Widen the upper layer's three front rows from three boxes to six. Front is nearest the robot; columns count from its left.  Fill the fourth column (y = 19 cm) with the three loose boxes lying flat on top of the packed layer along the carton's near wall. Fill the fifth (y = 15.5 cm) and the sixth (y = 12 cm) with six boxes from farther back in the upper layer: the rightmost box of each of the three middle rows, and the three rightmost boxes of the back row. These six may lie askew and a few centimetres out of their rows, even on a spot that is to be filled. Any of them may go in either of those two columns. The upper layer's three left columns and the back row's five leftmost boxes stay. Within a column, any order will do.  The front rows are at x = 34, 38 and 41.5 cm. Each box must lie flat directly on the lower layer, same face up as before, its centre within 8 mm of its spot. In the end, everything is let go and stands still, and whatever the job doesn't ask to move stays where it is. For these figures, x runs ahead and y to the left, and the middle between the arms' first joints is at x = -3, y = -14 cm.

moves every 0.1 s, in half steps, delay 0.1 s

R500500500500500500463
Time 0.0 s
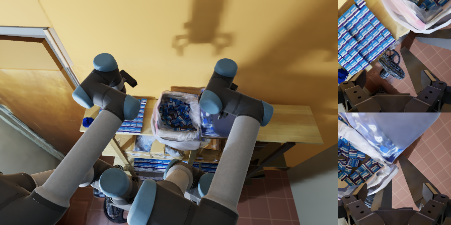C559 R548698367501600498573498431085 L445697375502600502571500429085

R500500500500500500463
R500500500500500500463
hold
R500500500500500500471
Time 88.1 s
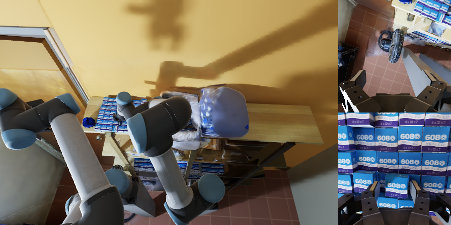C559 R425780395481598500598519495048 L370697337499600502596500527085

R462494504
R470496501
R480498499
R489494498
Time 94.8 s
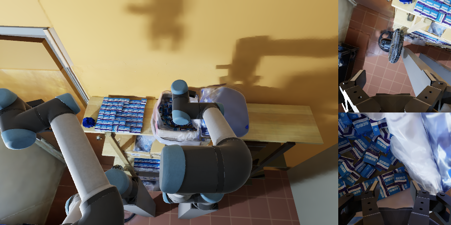C559 R523745388518598504591485462048 L370697337499600502596500527085

R507550483
R506544484
R506544484
R506544484
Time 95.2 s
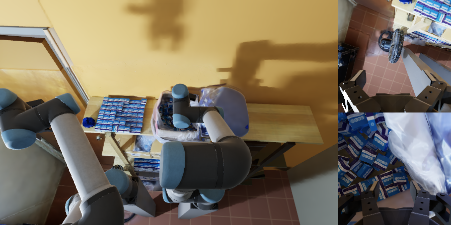C559 R524750387518598504591485462048 L370697337499600502596500527085

R507548483
R507550483
R507550483
R507546483
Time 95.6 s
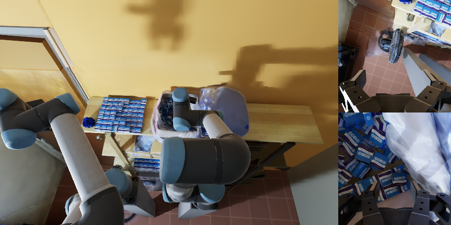C559 R525755385518598504591485462048 L370697337499600502596500527085

R507544483
R506540484
R505538486
R506534487
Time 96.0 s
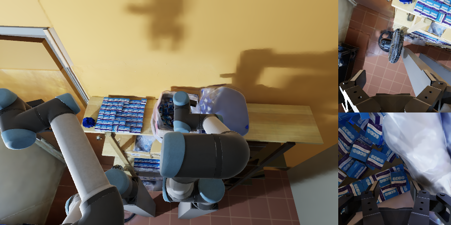C559 R526760384518598504591485462048 L370697337499600502596500527085

R505532488
R505530488
R504526490
R504524490
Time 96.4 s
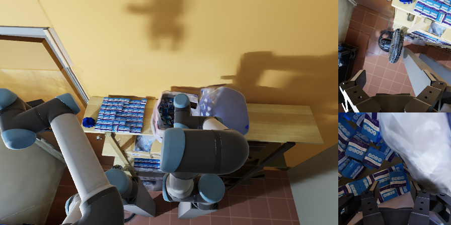C559 R527763383518598504591485462048 L370697337499600502596500527085

R502522491
R502522491
R502520491
R502518491
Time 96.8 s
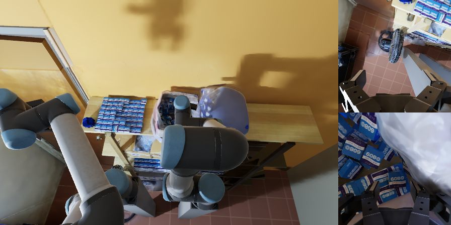C559 R527765382518598504591485462048 L370697337499600502596500527085

R501516493
R501516493
R501514493
R501514493
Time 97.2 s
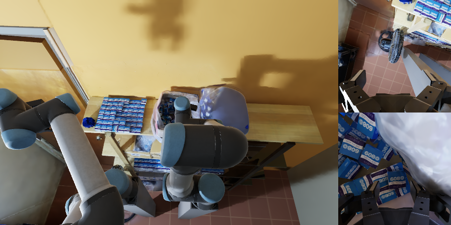C559 R527767381518598504591485462048 L370697337499600502596500527085

R501514493
R501514493
R501514493
R500514494
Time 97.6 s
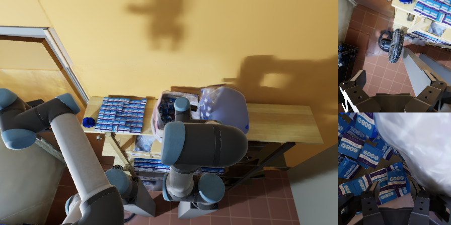C559 R528768381518598504591485462048 L370697337499600502596500527085

R500512494
R500512494
R501512493
R501512493
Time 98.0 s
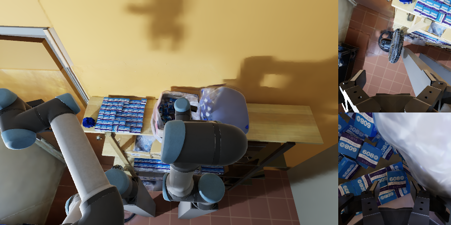C559 R528769381518598504591485462048 L370697337499600502596500527085

R500510494
R500508494
R498508496
R498506496
